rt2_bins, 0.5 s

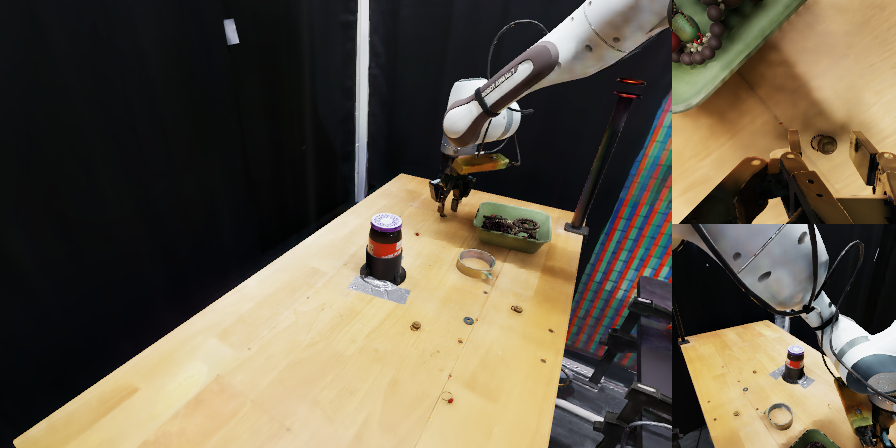R 663 -228 29, 1 1 -100, 54 84 1, 42. Camera 357 658 484, 55 -67 -50, -78 -63 -1

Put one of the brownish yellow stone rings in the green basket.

0 128 128 128 128 128 128 134
